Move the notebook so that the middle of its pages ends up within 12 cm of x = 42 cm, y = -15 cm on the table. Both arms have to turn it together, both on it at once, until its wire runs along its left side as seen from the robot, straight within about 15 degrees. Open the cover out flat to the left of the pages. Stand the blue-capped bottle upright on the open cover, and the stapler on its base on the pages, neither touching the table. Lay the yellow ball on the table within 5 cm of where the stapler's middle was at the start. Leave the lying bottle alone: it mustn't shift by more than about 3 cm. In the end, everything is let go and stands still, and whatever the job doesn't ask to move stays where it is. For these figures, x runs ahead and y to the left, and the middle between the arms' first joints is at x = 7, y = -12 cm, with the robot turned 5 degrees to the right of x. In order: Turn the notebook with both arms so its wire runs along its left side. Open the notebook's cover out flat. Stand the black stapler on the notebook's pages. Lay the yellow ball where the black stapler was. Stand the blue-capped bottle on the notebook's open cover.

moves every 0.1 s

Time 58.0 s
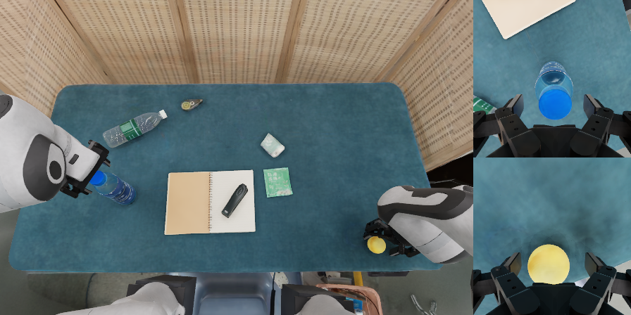C568 R614712262481596478584504446080e578554234 L409666304500600499458499409076e439551202

R496499503 L501501498
R496499502501499501460 L501501497501499499460
R497499501500499501460 L501501497501499499460
R498499500500499501460 L501501497501499499460
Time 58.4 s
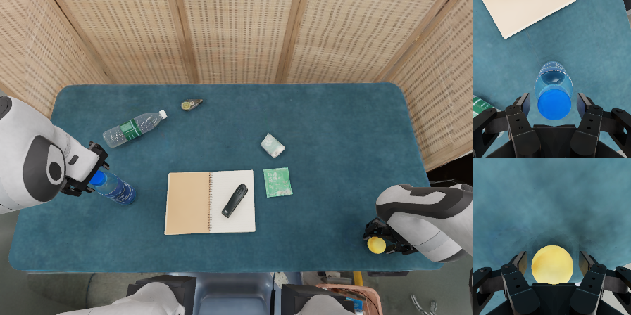C568 R613712263481596478585504447058e578554235 L408667303500600499459499409051e439551202

R499498500500500501460 L502500498501499500460
R500498499500500500460 L503499499501500500460
R500498499500500500461 L503498499500500500462
R499498499500500500461 L503498499500500500462
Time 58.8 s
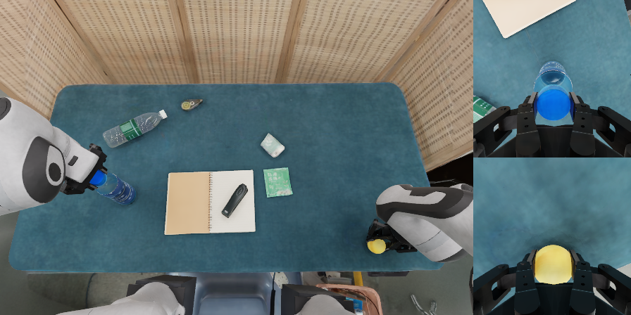C568 R613712263481596478585504447038e578554235 L408667303500600500459500409038e439551201

R499498499500500500461 L503499499500500500462
R499498499 L503499499
R499499499 L503499499
R499499499 L502499500
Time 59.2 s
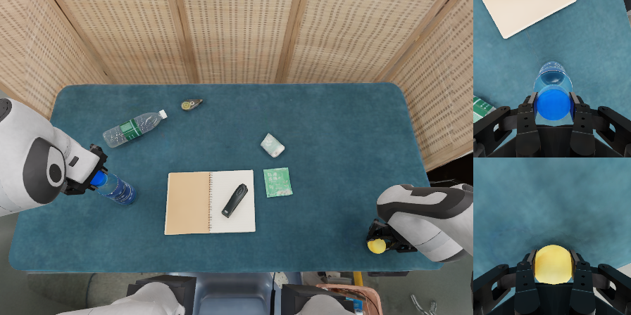C568 R613711263481596478585505447038e578553234 L409667303500600500459500409038e439551201

R499499499 L501499500
R495486502 L505486500
R492472505 L509473499
R482467516 L521468497
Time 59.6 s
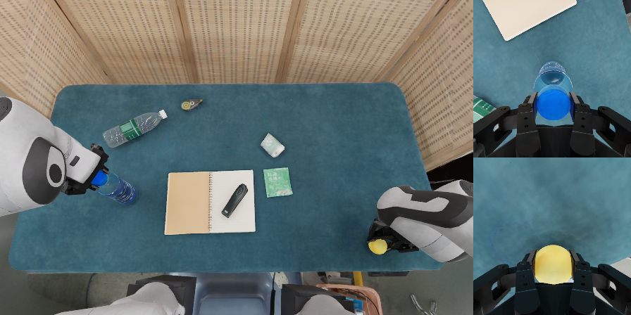C568 R612708263482595475586502449038e579552229 L410664303500600500459500409038e439551198

R472467526503502502490 L532466497
R464472533504502502490 L540469497
R471483524 L532479498
R469493524 L535488497
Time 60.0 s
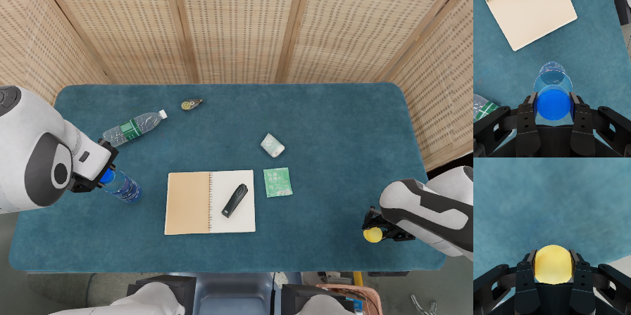C568 R605699272480596479585507447038e579550217 L419656302497600500459499409038e440554190

R468500525 L539495495
R464504529 L547499494499499497490
R468504526 L542500494499499497490
R468505529 L544499494499500497490
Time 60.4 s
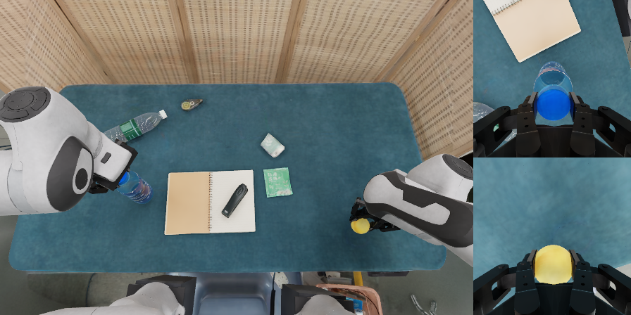C568 R595698278480596479586506449038e578550218 L429656301497600500459499409038e440555188

R469506532498502499490 L545498493499500496490
R467507536498503499490 L549497493499499496490
R473509531497502499490 L541497494499499496490
R472510531497502499490 L543497494499499497490
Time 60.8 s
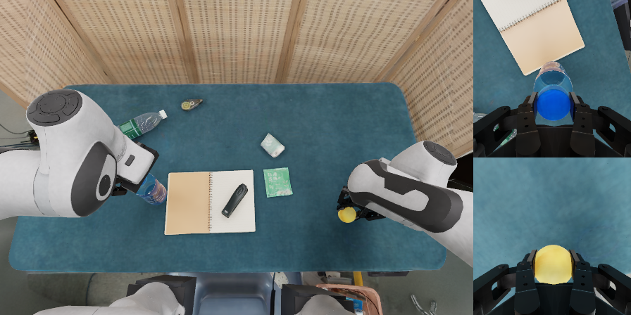C568 R586697286480596480585507449038e575550221 L440656300497600501459499409038e440556186

R471512532497502499490 L545497493499500496490
R467511535497502499490 L550497492499500496490
R474511529497502499490 L540498493499500496490
R475517526496502499490 L538502493499499497490
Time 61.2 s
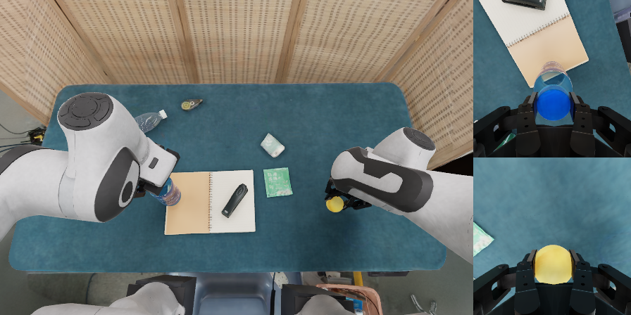C568 R578697294480596480586507449038e572551227 L451656299497600501459500409038e439556185

R479522523497502499490 L534506494499499497490
R482524520497502499490 L531508495498499497490
R485528517497501499490 L527512497499500496490
R489529515 L522514499499500496490
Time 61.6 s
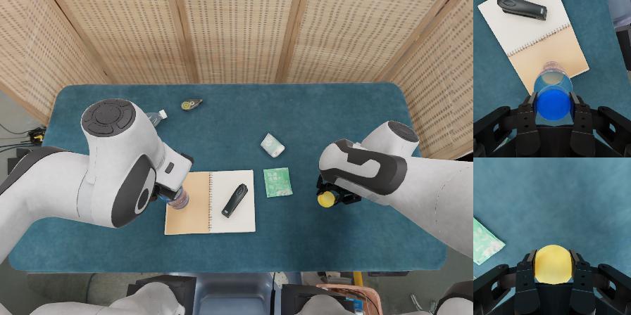C568 R573700297480596479585506447038e568552233 L458658297497600501459500409038e439556185

R492529513 L519515501499500496490
R494527512 L517515502499499496490
R495523511 L515512503498499496490
R496522509 L514512504498499497490
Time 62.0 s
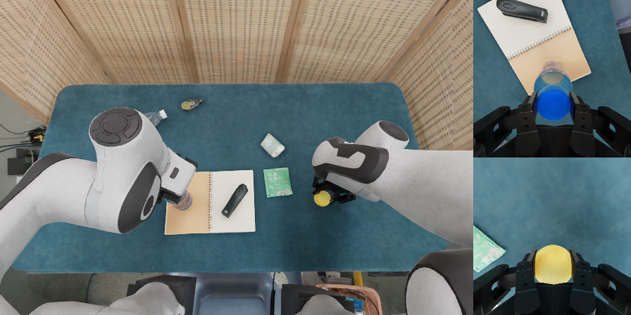C568 R572704299480595477585505447038e565554239 L459661296497600502459501409038e439556185

R497521508 L513512504498499497490
R497520507 L512513505498500497490
R498520507 L512513505497500497490
R498519507 L512512505497500496490
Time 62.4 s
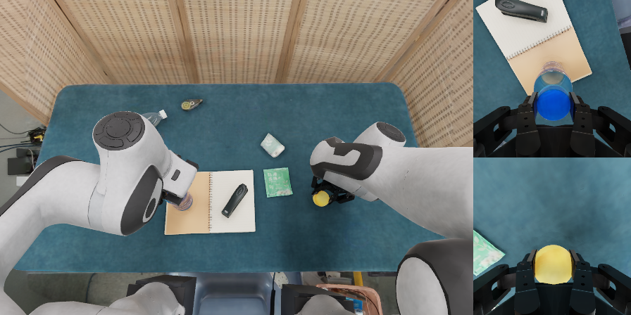C568 R572706299480595477585505447038e564555241 L459662296497600502459501409038e439556185

R498518507 L512511505497500496490
R498517507 L512510505497500496490
R498516507 L512509505497500496490
R498515506 L512508505498500496490
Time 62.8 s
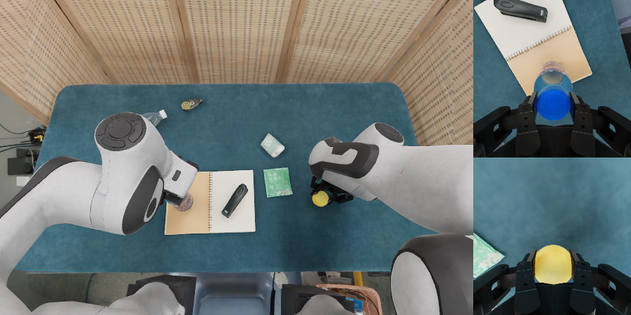C568 R572707299480595477585505447038e564556242 L460664296497600502459501409038e439555186

R498515506 L512507505498500497490
R499514506 L512506505498500497490
R499514506 L512506505497500497490
R499513505 L510505505497500497490
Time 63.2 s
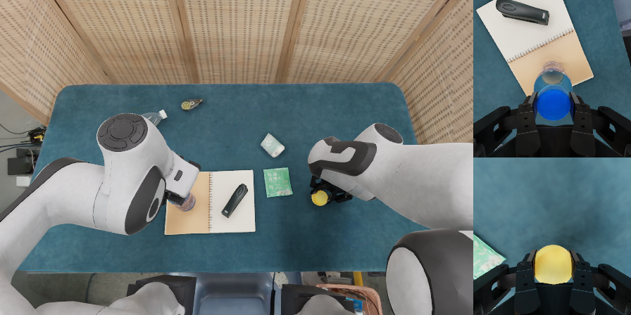C568 R572708300480595478585506447038e563556244 L461665296499600502460501409038e439555187

R499511503 L506504505498500498490
R499507501 L503501505
R499503501 L501499504
hold
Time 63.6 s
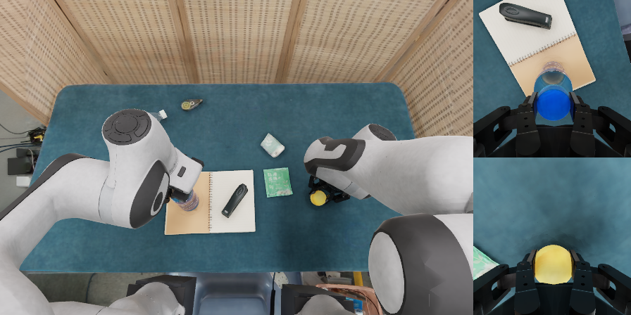C568 R571712301481595477585504448038e561558247 L463665297500600500460500408038e440554191

R499497500 L498499500
R500496499 L497499499
R500496499 L497499499
R500496499 L497499499
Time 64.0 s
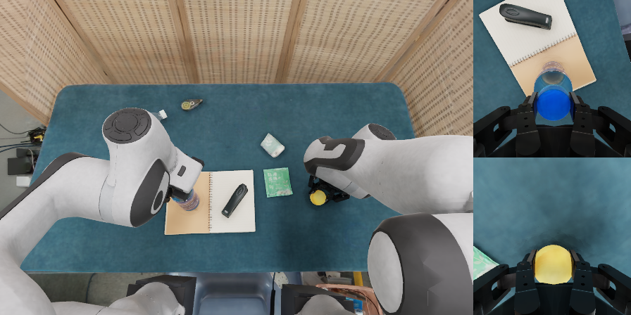C568 R571712301481596477585504448038e561558248 L463665298500600500459500409038e440553191

R500496499 L497499499
R500496499 L498499498
R500496498 L498499498
R500497498 L499499498
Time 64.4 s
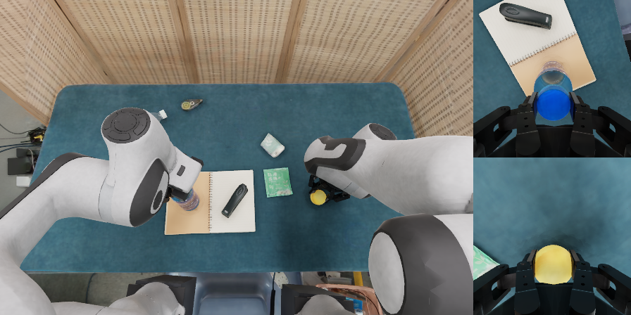C568 R572711301481596478585505447038e561558247 L463665298500600500459500409038e440553191

R499498497 L499499498
R499499497 L499499498
R499500496 L499499498
R499500497 L499499498
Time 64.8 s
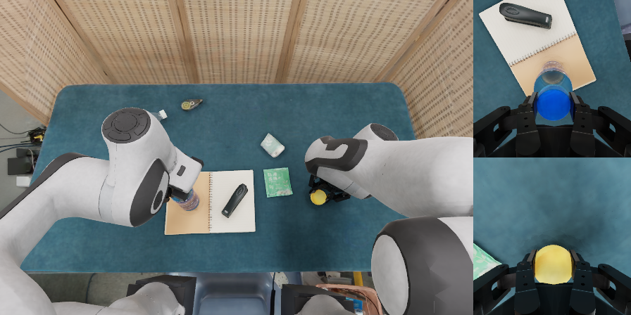C568 R571711301481596478585505447038e561558247 L463665298500600500459500409038e440553191

R500500498 L499499498
L499499498
L499499498
L499499498
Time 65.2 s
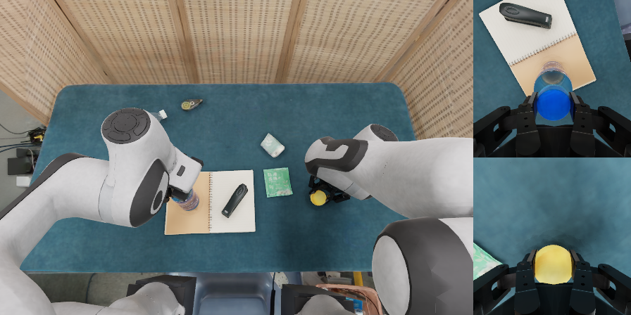C568 R571711301480596478585505447038e561558247 L463665298500600500459500409038e440554191

L499499498
hold
hold
hold
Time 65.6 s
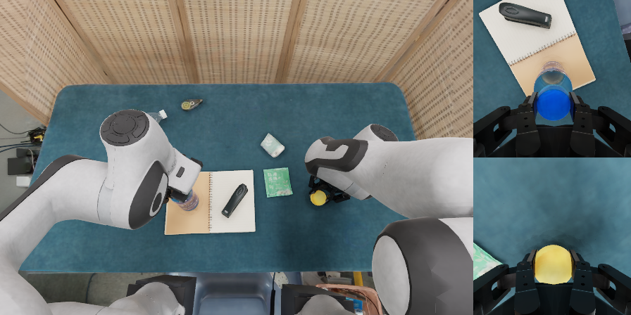C568 R571711301480596478585505447038e561558247 L462665297500600501460501409038e440554190

hold
hold
hold
R500500500500500500533 L500500501499500500534
R500500500500500500533 L500500501499500500534
